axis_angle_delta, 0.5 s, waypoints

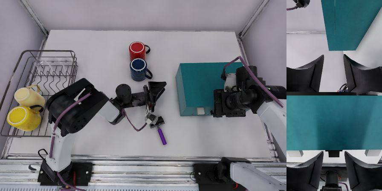R 216 -309 105, 29 1 -96, 3 -100 0, 50. L 332 -85 99, 18 -98 -2, -1 2 -100, 45. Camera -1 0 728, 43 0 -90, 1 -100 0

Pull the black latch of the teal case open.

right position: -0.1 0.0 0.0; rotation: -0.96 -0.27 0.00 0.4; gripper: 1.0
left position: 0.0 0.0 0.1; rotation: 0.07 0.72 0.69 0.4; gripper: 4.4
